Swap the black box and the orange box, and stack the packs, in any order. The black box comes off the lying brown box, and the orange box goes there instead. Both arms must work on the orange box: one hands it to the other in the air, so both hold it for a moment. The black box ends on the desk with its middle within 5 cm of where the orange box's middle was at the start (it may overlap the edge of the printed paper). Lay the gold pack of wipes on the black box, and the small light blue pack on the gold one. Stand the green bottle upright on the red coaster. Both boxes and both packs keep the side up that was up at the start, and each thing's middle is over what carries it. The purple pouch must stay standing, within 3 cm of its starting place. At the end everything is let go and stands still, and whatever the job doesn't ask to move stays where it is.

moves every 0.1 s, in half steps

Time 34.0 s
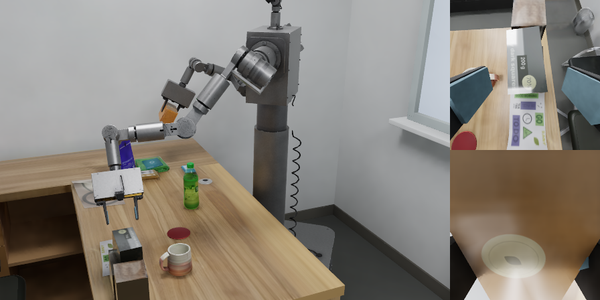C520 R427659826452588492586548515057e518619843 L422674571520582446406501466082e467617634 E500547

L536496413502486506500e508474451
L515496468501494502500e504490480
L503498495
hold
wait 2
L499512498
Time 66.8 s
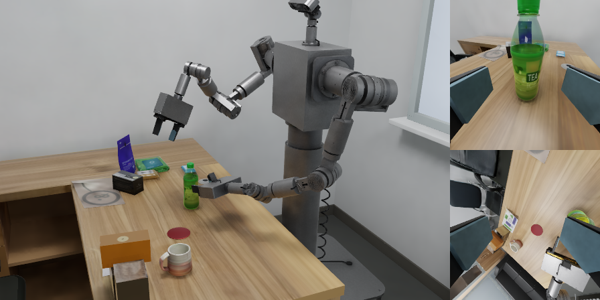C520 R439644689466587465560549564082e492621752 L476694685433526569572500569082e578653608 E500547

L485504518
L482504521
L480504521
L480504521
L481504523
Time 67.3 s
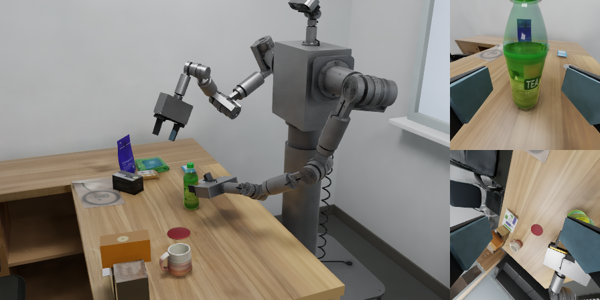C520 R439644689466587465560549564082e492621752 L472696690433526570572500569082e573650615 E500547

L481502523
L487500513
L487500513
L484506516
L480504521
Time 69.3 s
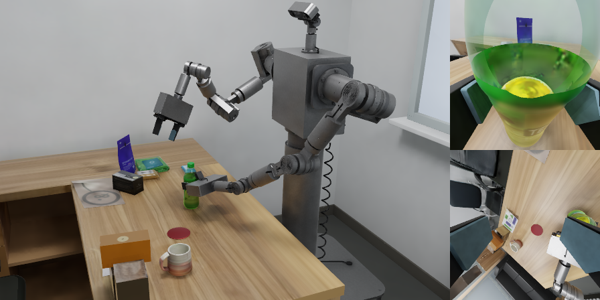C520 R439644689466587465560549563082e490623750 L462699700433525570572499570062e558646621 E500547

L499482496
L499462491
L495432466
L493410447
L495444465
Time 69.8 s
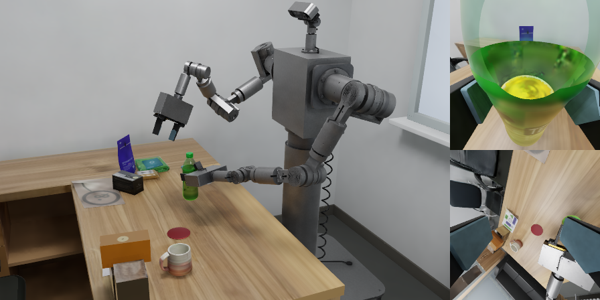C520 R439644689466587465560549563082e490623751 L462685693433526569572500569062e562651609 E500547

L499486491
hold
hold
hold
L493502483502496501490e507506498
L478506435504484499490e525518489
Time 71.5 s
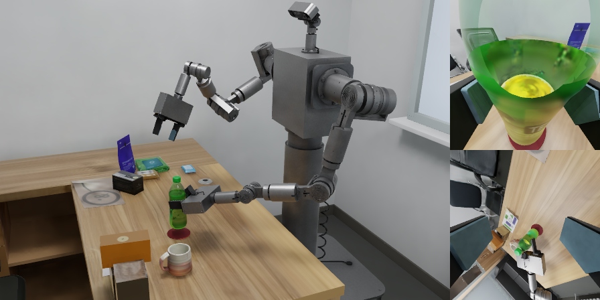C520 R439644689466587465560549564082e490623750 L454691642412526539541500591062e579660601 E500547

L500524500
L502530501
L502530501
L500522500
L500514500
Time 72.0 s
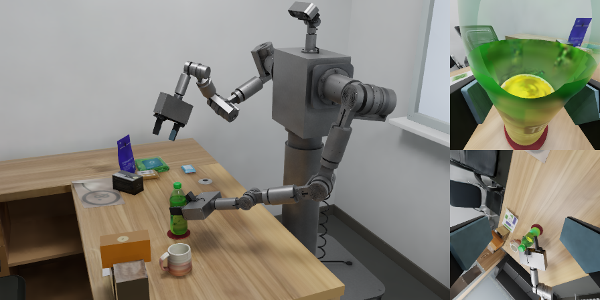C520 R439644689466587465560549564082e490623750 L454697643412527540541500591062e578660602 E500547

L500510500
L500506500500498500521
L500502500500498500521
L500502500500500500511
hold
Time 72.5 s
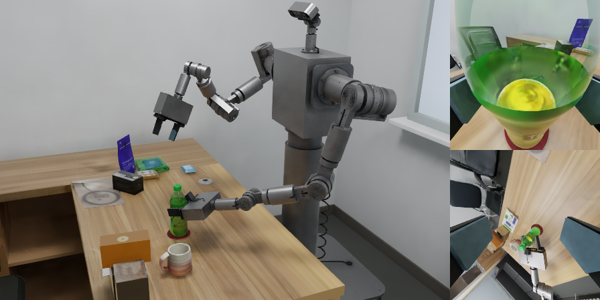C520 R439644689466587465560549564082e490623750 L453697643412526539540500591082e579660602 E500547

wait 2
L525474490
L550446479
L560440474
L558438473
L558438473
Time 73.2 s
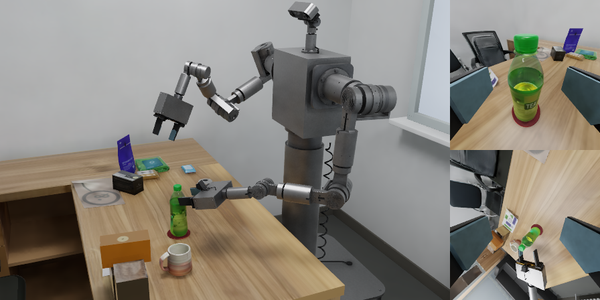C520 R439644689466587465560549563082e490623751 L466682637412526539541500591082e591664595 E500547

L560440474
L534468486
L510494497
hold
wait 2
R495506502499498502500e498504506
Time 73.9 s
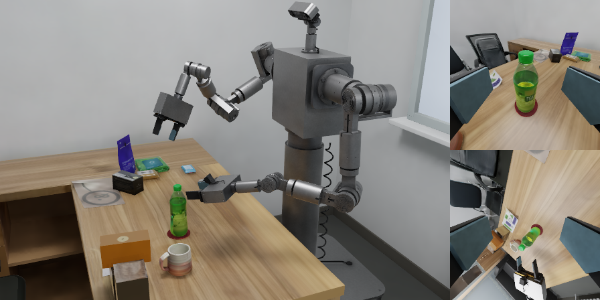C520 R439644688466587465560549563082e490624752 L472676634412526539541500591082e597664590 E500547

R480516510502494507500e493510519
R460532524507488511500e488514534
R443548537509484516500e484518552
R429562554514480520500e483522568
R422578573520474522500e483522581
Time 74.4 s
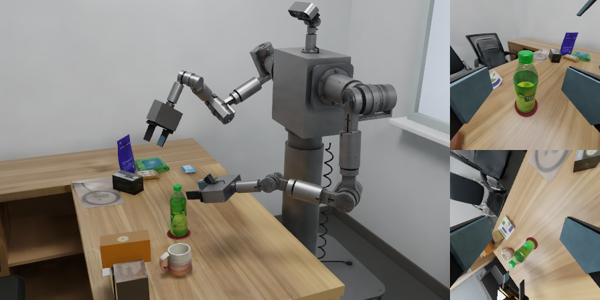C520 R426654697459584466541551576082e487627764 L472676634412526539541500591082e597664590 E500547

R419590588522472522500e487524593
R421600606526470524500e493524601
R426606623530468523500e500520606
R433608638531468521500e505516609
R447608649531468519500e511512610
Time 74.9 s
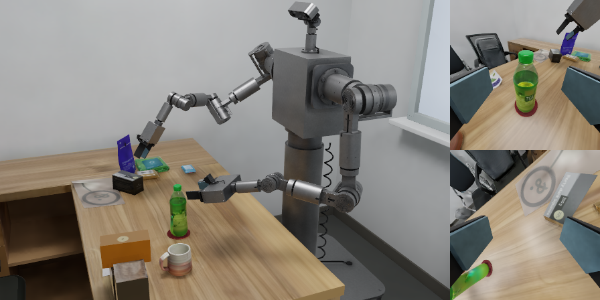C520 R406680726450582472504534594082e486632789 L472676634412526539541500591082e597664590 E500547

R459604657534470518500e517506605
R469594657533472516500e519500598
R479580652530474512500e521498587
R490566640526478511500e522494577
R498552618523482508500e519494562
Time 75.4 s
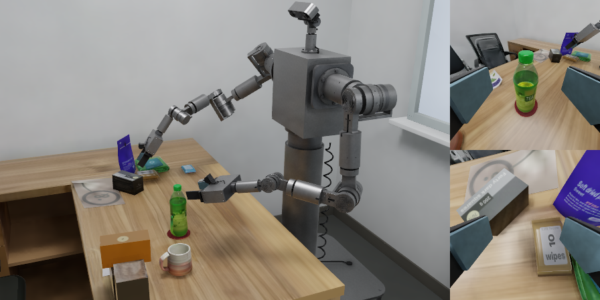C520 R400701763445582481477507597082e491632812 L472676634412526539541500591082e597664590 E500547

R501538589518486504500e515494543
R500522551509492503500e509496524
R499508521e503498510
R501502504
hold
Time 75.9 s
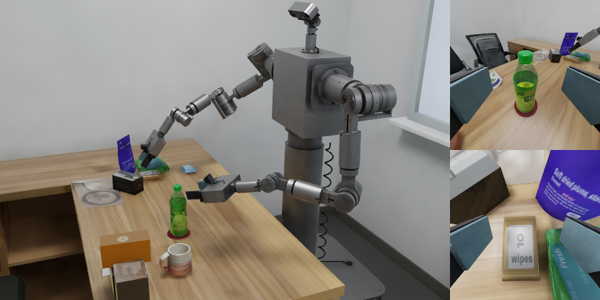C520 R400705773445582483472501596082e493631818 L472676635412526539541500591082e597664590 E500547

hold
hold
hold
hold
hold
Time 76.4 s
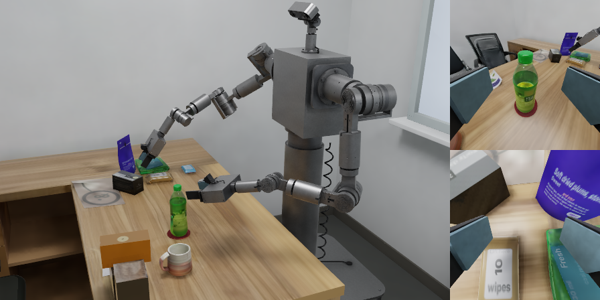C520 R400705773445582483472501596082e493631818 L472676635412526539541500591082e597664590 E500547

hold
R510502495e503502503
R537506485503496499500e514508515
R566508474503494499500e524512527
R580504470500494500500e531512534
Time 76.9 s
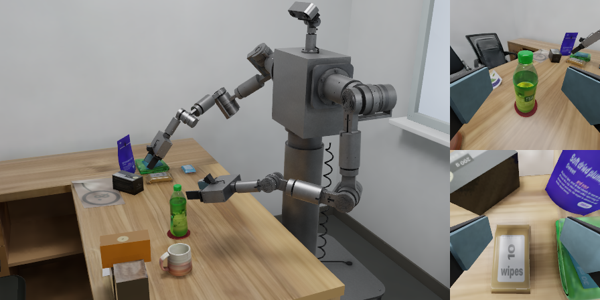C520 R407705769446582482470500595082e495632821 L472676635412526539541500591082e597664590 E500547

R575500473e529510531
R550498483e519506519
R522500493e509502510
R504502499
hold
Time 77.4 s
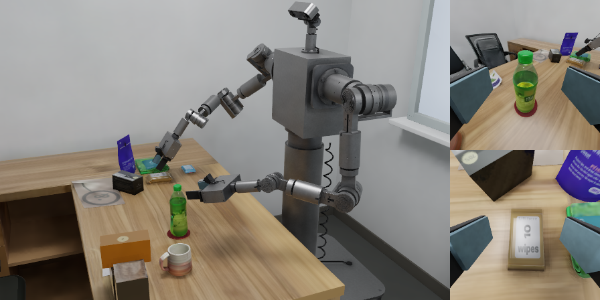C520 R418705765446582481468500595082e499634825 L472676635412526539541500591082e597664590 E500547

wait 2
R499512502497500501500
R497524501
R499530502
R500530500
R500530500
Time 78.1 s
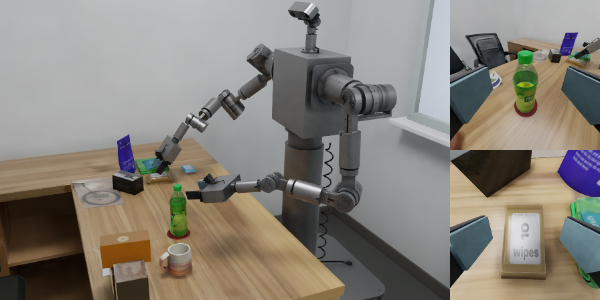C520 R418711766445582481468501595082e501636824 L472676635412526539541500591082e597664590 E500547

R500524500
R500524500
R500528500
R503528499
R503530499
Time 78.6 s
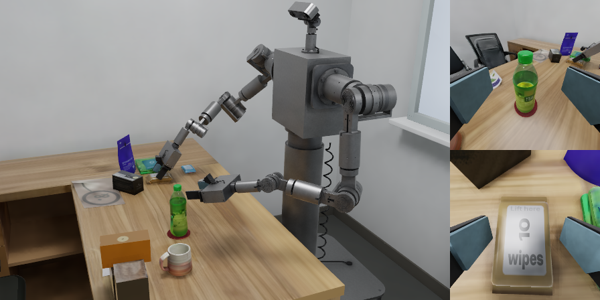C520 R418718766445582481468501595082e501638821 L472676635412526539541500591082e597664590 E500547

R500530500
R500522500
R503512499500500500495
R501504498500500500495
R500502500498500499492
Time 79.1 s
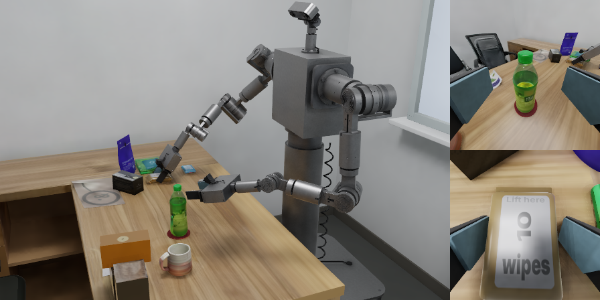C520 R418721766445581481468501595076e502640819 L472676635412526539541500591082e597664590 E500547

R500502500500500500492
R500502500500500500492
R500500500500500500492
R500500500500500500492
R500502500500500500492
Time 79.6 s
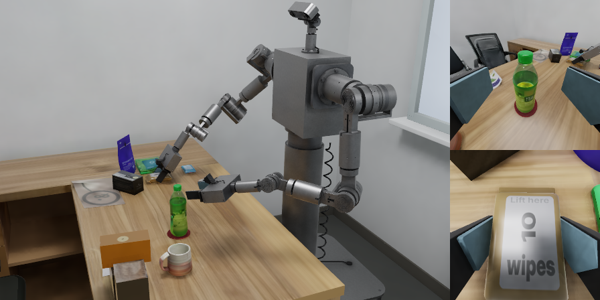C520 R418721766445581481468501595066e502640819 L472676635412526539541500591082e597664590 E500547

R500502500500500500492
R500500500500500500492
R500488500500500500495
R500476500500500500495
R500446500500500500506
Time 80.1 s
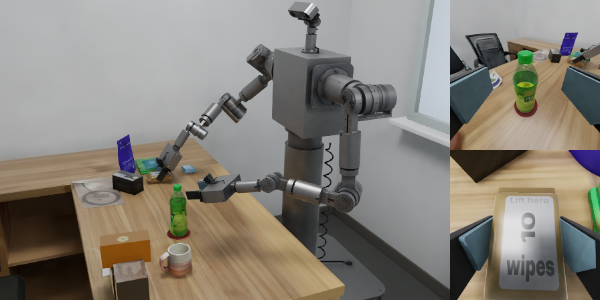C520 R419718766446582481468501595064e501638821 L472676635412526539541500591082e597664590 E500547

R498420499
R487412494
R481412487
R466418476
R457426466
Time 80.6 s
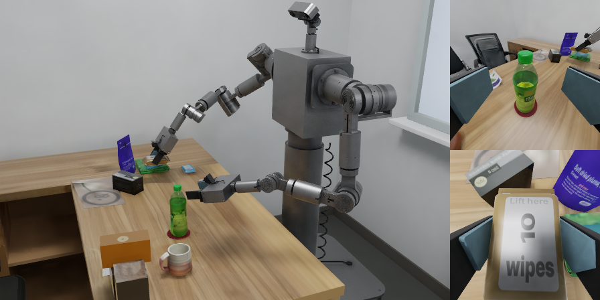C520 R413696763446582481469501595064e496630824 L472676635412526539541500591082e597664590 E500547

R472456476
R490486492
hold
hold
hold
R496502499e498502495
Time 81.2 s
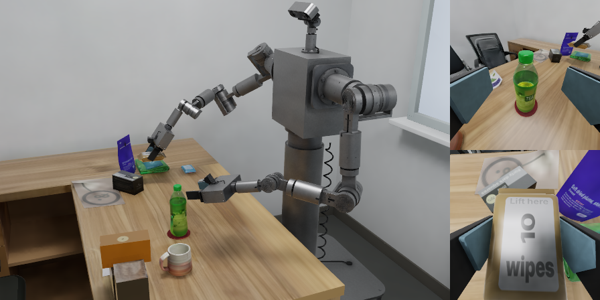C520 R410692760445581481468501595064e492628820 L472676634412526539541500591082e597664590 E500547

R481502493499504502500e493504483
R465504486499508502500e486508466
R453504477497510501500e482510449
R444504472497510503500e479510438
R439504468497512503500e477506426
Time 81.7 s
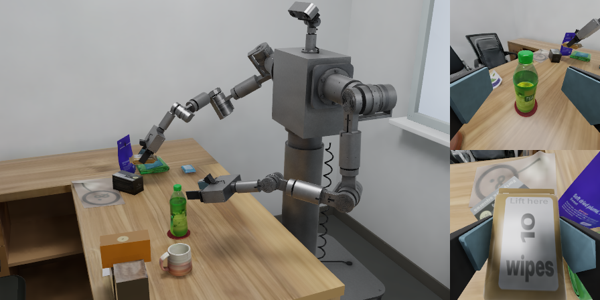C520 R400694756443581485477502597064e489630809 L472676634412526539541500591082e597664590 E500547

R440506465497514501500e476504416
R446504460500514500500e479500408
R455506459500512500500e482496405
R464506458500512500500e487492409
R476506460501512498500e493488411
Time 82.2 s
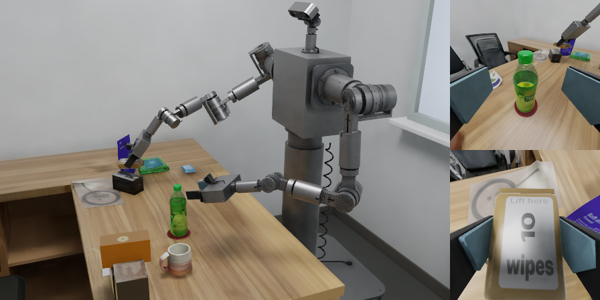C520 R387696747441581492489502599064e484629786 L472676634412526539541500591082e597664590 E500547

R485506463501510498500e496486418
R492506468501508496500e499486428
R498504474501506496500e502486439
R501502477e504490459
R502502488e502494475
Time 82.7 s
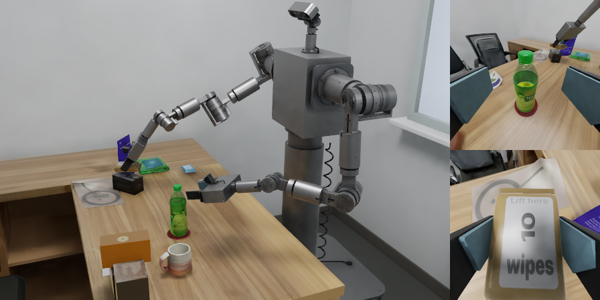C520 R386697741443582496495501600064e484626771 L472676634412526539541500591082e597664590 E500547

R501502496e499496489
hold
hold
hold
hold
R500512500503502499500
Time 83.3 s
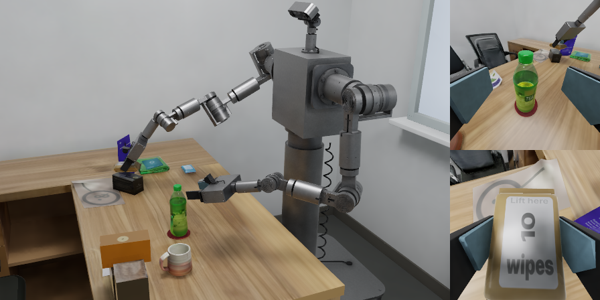C520 R386697741443582497495501600064e484626769 L472676634412526539541500591082e597664590 E500547

R500524500
R501526496
R501522498
R501514498
R498512499
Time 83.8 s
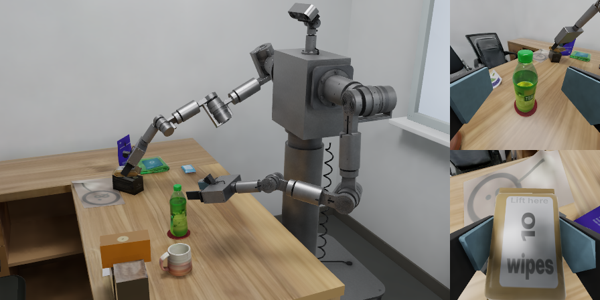C520 R386702741443582497495500600064e486625761 L472677635412526539541500591082e597665590 E500547

R501506498500500500518
R500502500500500500518
R499500502500500500508e501496490
Re503492484
R497498503
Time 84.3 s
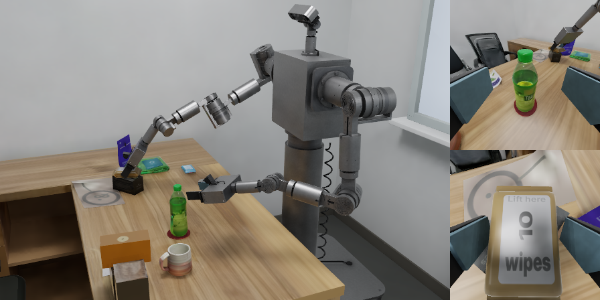C520 R386703741443582497495500600082e486623758 L472677635412526539541500591082e597666590 E500547

R497500501
R514456507
R534414505
R555376493500502506500e483582729
R575380498e471644822 Le499506502
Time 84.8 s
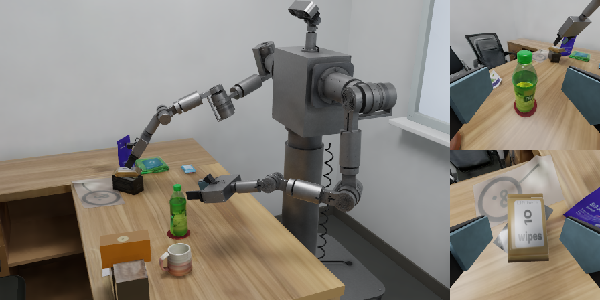C520 R392691741445584500499499600082e492611741 L472676635412526540541500591082e597663590 E500547

R550420496497492508500e445672858 Le498526499
R547434493494492506500e436674865 L500506500e498534495
R545434492494492506500e436674865 L500512500e498534495
R549438492494492504500e436674865 L500508500e498534495
R552442490494492504500e436674865 L500504500e496534494
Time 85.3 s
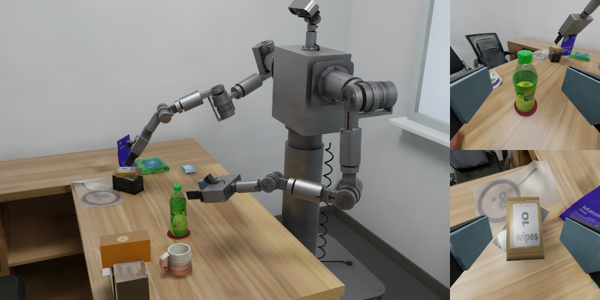C520 R391690742444583502499497600082e493611740 L472676635412526539541500591082e598662591 E500547

R552444490494492504500e436674865 Le496534494
R554444491492492504500e436674865 Le496534494
R554446489493492502500e436674865 Le496534494
R554446491493492502500e435674867 Le496534492
R554446491493492502500e436674865 Le496534492
R554446489493492502500e436674865 Le496534492
R554446489493492502500e436674865 Le496534492
R554446489493492502500e435674867 Le496534492
R554446489493492502500e435674867 Le496534492
R554446489493492502500e435674867 Le496534492
R554446491493492502500e435674867 Le496534492
R554446489493492502500e435674867 Le496534494
R554446489493492502500e435674867 Le496534492
R554446491493492502500e435674867 Le496534492
R554446489493492502500e435674867 Le496534492
R554446489493492502500e436674865 Le496534492
R554446489493492502500e435674867 Le496534492
R554446489493492502500e435674867 Le496534492
R554446489493492502500e435674867 Le496534494
R554446489493492502500e436674865 Le496534494
R503500510501502498500e503500499
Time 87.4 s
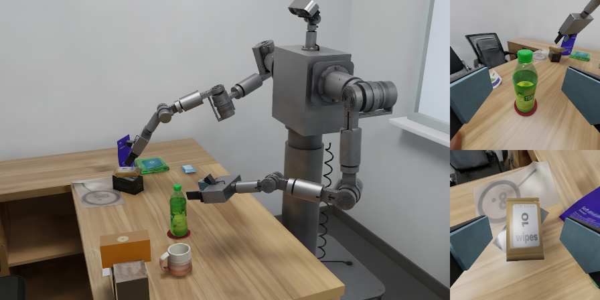C520 R391689742444583502499497600082e493611740 L472677635412526539541500591082e598662591 E500547

R514500532506510496500e508504494
R528498560508518494500e515510488
R538490579511524493500e522514484
R545478583511528493500e527518484
R546462575507532498500e531522483
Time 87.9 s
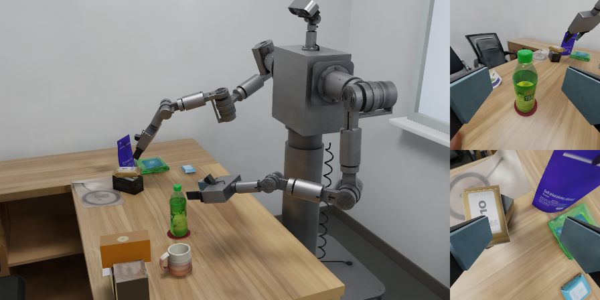C520 R399687759450585517516490598082e497614738 L472677635412526539541500591082e598662591 E500547

R543448559506530502500e534524480
R541440535500526506500e536524483
R536436512495522509500e536524483
R530438493492514510500e532522486
R523446483492508510500e529520489
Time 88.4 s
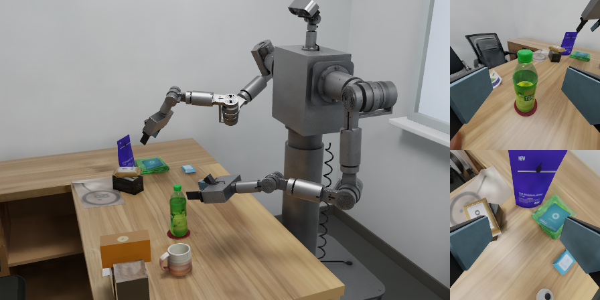C520 R410671766451583526539494592082e506621733 L472677635412526539541500591082e598662591 E500547

R516460478493506508500e522514493
R510476484496502505500e514508496
R504490493e507504498
hold
hold
